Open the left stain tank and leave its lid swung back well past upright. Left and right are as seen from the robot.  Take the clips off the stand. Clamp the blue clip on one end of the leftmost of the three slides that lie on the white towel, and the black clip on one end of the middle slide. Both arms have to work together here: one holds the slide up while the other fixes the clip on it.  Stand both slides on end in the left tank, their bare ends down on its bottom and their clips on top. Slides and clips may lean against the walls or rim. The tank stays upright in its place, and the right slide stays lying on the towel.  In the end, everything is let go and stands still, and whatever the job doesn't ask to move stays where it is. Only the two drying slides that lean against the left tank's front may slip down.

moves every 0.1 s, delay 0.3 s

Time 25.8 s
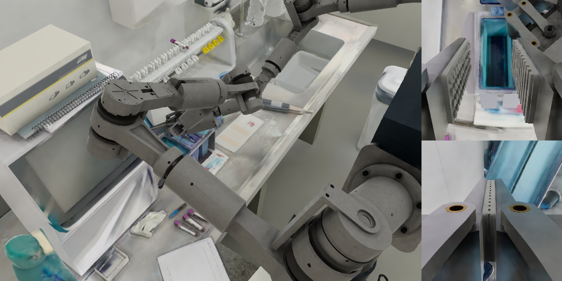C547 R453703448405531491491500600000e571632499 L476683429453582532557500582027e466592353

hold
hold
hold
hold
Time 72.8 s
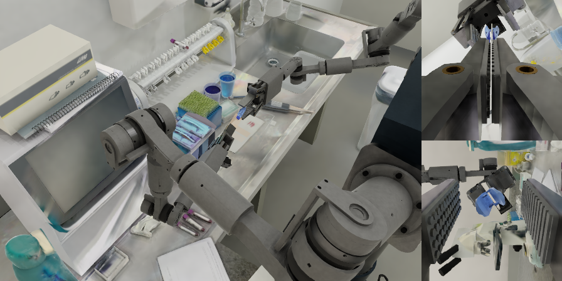C547 R523688455435500424500600500041e649682517 L516688437543500590443577528001e475615367

R502500499500514500500 L501501500516500535500
R503500499499514500500 L501501500517500535500e517501514
R502500498499507500500 L501500499509501519500e512502509
R501500498 L501502499500501503500
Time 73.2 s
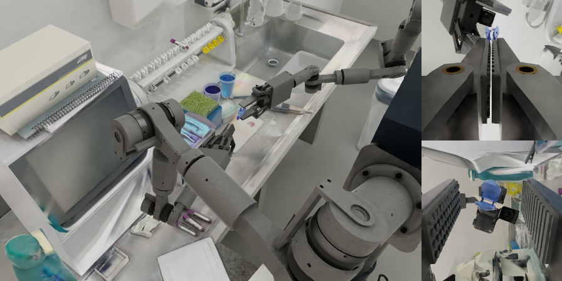C547 R523688455419500441500600501041e662687508 L516688437543500590411518543001e480616372

hold
hold
hold
R500502500
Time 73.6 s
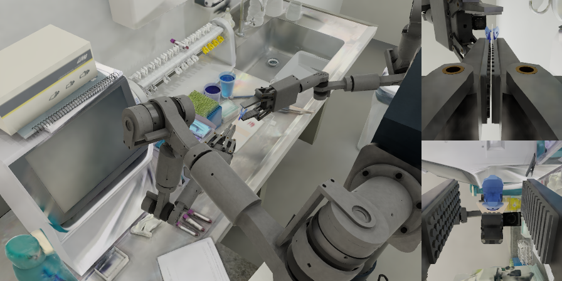C547 R524688454416499446500600500041e667689503 L517688437544501590410499544001e483616375

R500503501
R500502501500500500495
R500501500500500500495
R500501500500500500495
R500500500500500500495
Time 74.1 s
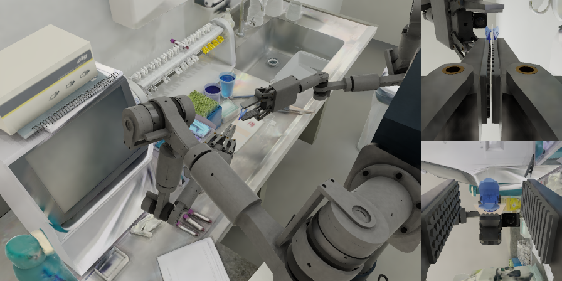C547 R524689454416500446500600500041e667689502 L517688437544501590410499544001e483616375

R500500500500500500495
R500500500500500500495
R500500500500500500495
R501500500500500500495
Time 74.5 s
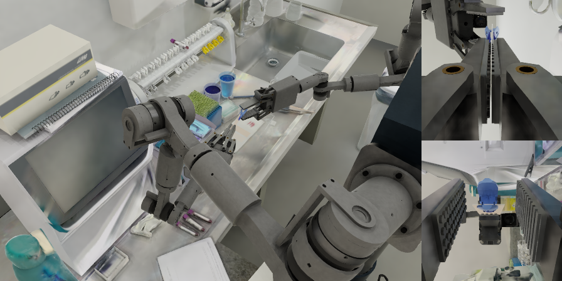C547 R524689455416499446500600500030e667689502 L517688437544501590410499544001e483616375

R500500500500500500495
R500500500500500500495
R500500500500500500495
R500500500500500500495
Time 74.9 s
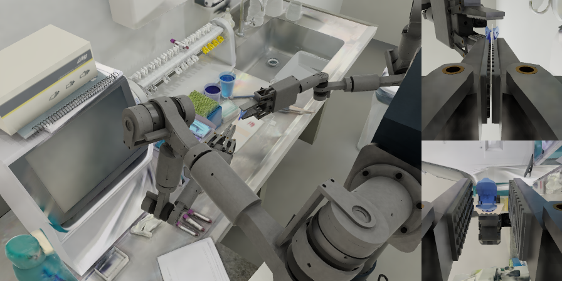C547 R524689455416500446500600500024e667689502 L517688437544501590410499544001e483616375

R500500500500500500495
R500500500500500500495
R500500500500500500495
R500500500500500500495
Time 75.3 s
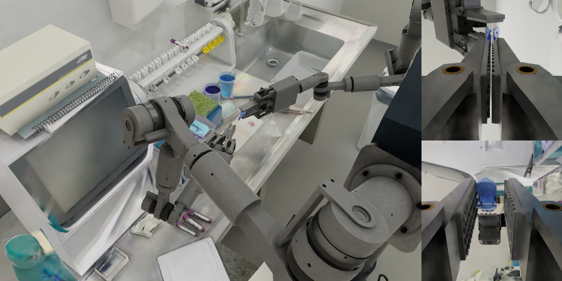C547 R524689455416500446500600500015e667689502 L517688437544501590410499544001e483616375

R500500500500500500495
hold
R500500500500500500508
hold
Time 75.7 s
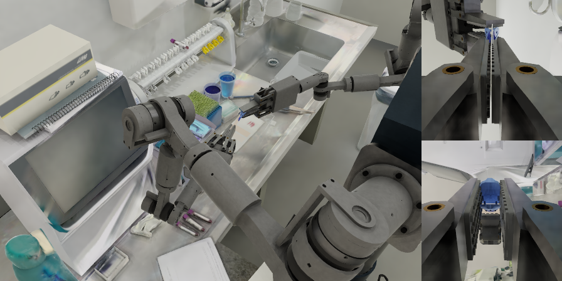C547 R524689455416500446500600499012e667689502 L517688437544501590410499544001e483616375

hold
hold
L501500500500500500530
L500500500500500500530
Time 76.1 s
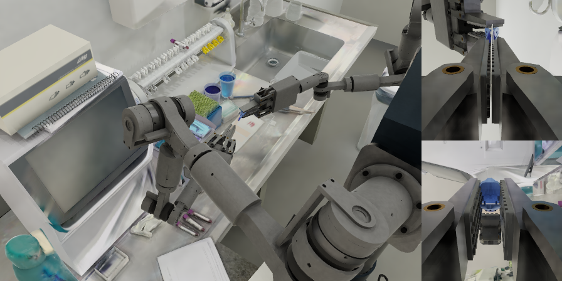C547 R524689455416500446500600499012e667689502 L517688437544501590410499544001e483616375

L500500500500500500523
L500500500500500500505
hold
hold
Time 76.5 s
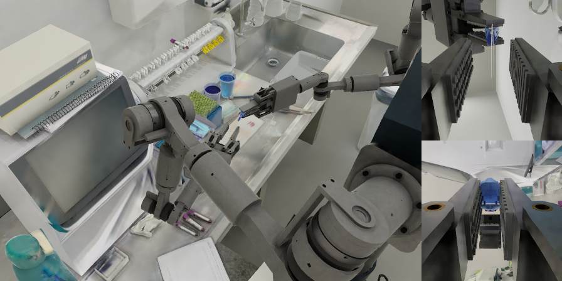C547 R524689455416500446500600499012e667689502 L517688437544501590410499544027e483616375

hold
L498500494
L495500489
L494500490
L494500490500499500510
L493500489500500500510
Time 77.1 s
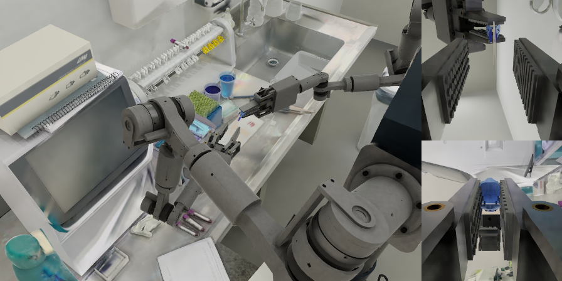C547 R524689455416500446500600499012e667689502 L516688436545501589411499545030e483616374

L492501489500500500508
L491500489
L495500493
R498499501 L494500495
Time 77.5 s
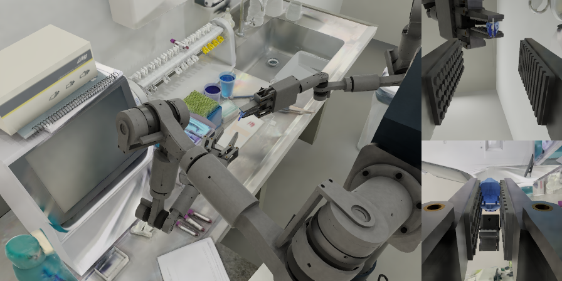C547 R524689455416500446500600499012e667689502 L514688431545501590410500545038e480616372

R496499502 L490500493
R496499501 L488500491
R496499501 L489499492
R495499502 L488499492500499499500
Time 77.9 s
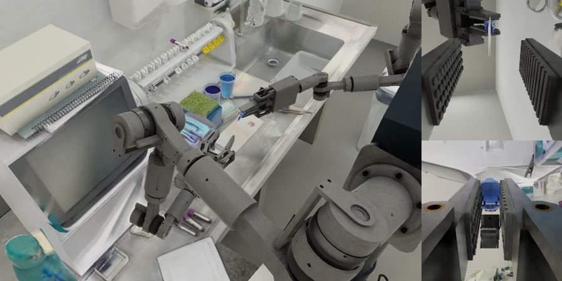C547 R523689455416499446499600500012e667689502 L510687428544500590410499544038e478617370

R495499502 L488499492
R495498502 L488500492
R496499502 L490500493
R493498503501499500500 L493501495498499498508
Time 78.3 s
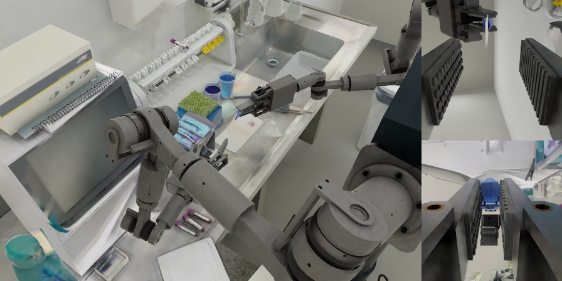C547 R522688455416499446499600500012e665689503 L506687424544500590410500544038e475617368

R489497504502499500500 L494501496498498495508
R488496504502499500500 L493502495498498495506
R488497504502498500500 L493503495498498496500
R487497505503498501500 L493501496498498496500
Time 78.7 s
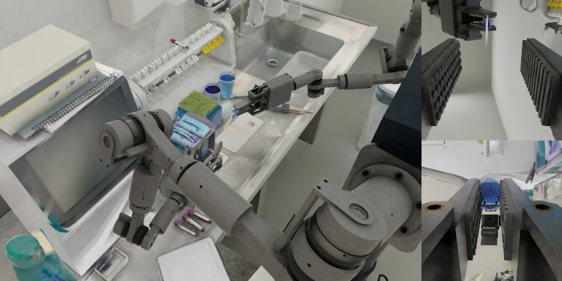C547 R519687457416500446500600501012e662689505 L502687422543500590410503543042e473617366

R487496505e485499504 L493502496498498495500
R491496503501500500500 L495501497499499496500
R491496502506497501500 L494503495497497494500
R489496501510494502500 L491504494496495491500
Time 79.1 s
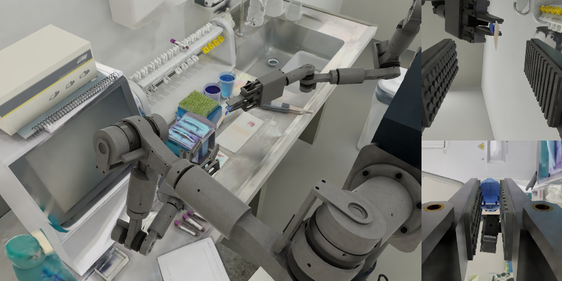C547 R514686459417501444499600504012e655687509 L499688420540500592409511540045e471618363

R488494502510494502500 L491504494496496490500
R488494501510494502500 L491504494496496490500
R487494500511494502500 L491505493496495490500
R488494501510494501500 L491504494496496491500
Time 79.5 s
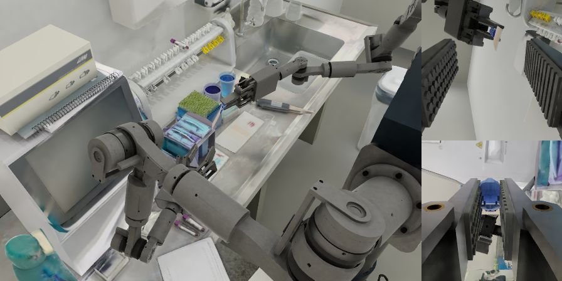C547 R509685459420506440497599513012e648683514 L496689418536500593409523535045e469619361

R488494500510494502500 L491504494496496490500
R487494499511494502500e476485510 L491505493495495489500
R489494499510494502500 L492505494496495491500
R489493499510494502500 L491504494496496491500
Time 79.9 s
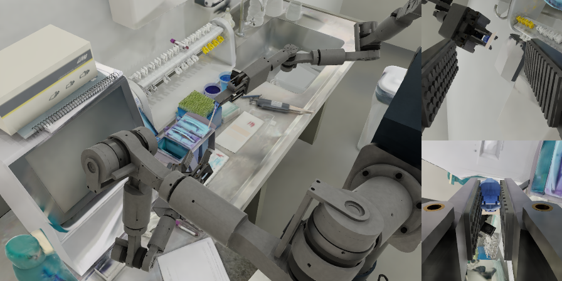C547 R504683459426513434492596528012e638677522 L492691415530501595412539527045e466621357

R488493498511494502500 L490504493495496489500
R488493498510494502500 L491503494496495490500
R489494498510494502500 L491504494496495491500
R488494497511494502500 L491505493496495490500
